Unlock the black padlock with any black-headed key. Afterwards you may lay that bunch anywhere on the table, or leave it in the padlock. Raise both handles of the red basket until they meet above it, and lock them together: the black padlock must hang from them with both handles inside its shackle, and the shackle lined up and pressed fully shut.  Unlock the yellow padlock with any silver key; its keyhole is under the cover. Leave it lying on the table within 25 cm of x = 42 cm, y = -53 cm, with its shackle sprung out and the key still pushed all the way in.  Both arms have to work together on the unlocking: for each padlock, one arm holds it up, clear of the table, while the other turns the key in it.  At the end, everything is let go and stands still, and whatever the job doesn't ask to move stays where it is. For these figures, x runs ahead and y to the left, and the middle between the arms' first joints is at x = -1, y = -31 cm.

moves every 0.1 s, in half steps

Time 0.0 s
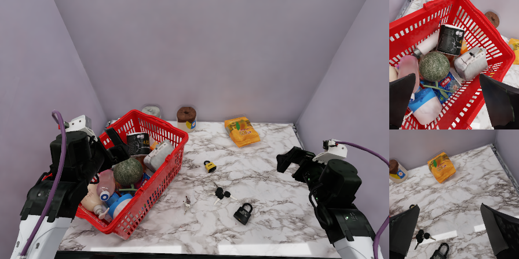C547 R587638348511523597596523484104 L433627346490541591592469524104

R476494517498488498494 L479510494500492498493
R449488534494478497494 L459522490501484494493
R436482543491472495495 L448528488501480494495
R421468549495466492493 L442520484503478492493
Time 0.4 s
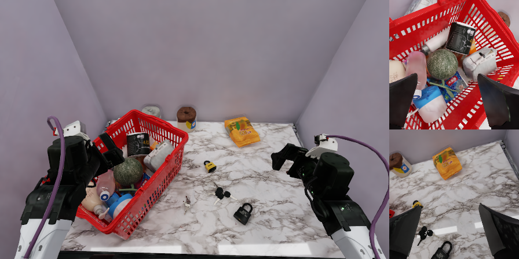C547 R581639353503528596597522491097 L427632344483543588590470532097

R421464547497466490494 L448506486509480489493
R422460541499466490500 L450502487511480487495
R418456543501464492493 L454500485511482487492
R418462543501464492493 L458494484512482485492
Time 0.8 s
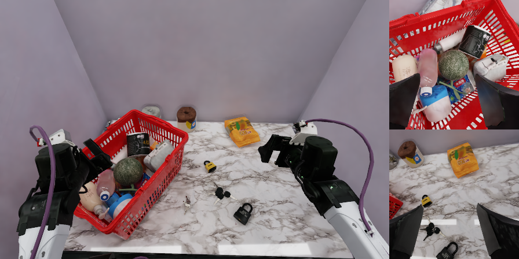C547 R570637360488532594598518506089 L418635340474544586584466543087

R414468544499464490495 L458490484514484484494
R410468542499462490493 L462490480514484484492
R408468542501464490493 L465490478514484484493
R408468540501464492495 L469486477514486484495
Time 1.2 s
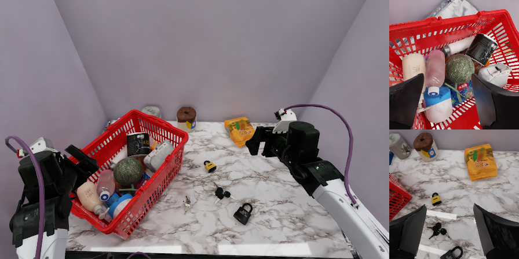C547 R557636367474536590596515522080 L410635335466543584576459551077

R433474528503472494500 L483488488511492487500
R433474528503472494494 L484490486511492487492
R429476528503472494494 L486494481508492485492
R411470536503468494495 L479494472510488485494
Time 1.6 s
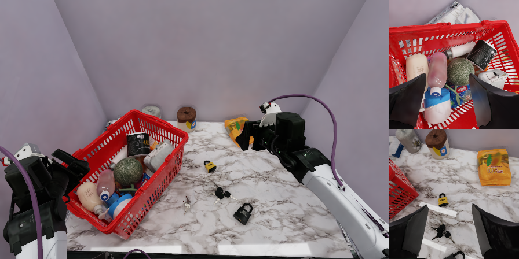C547 R547635373464538585593513534074 L405633332462541583570454555070

R428476526504474496500 L485496477509490487500
R430482524503474494493 L494498479509492487493
R428484522503472494493 L496500478506494485493
R411476532505468493495 L489500471508490483494
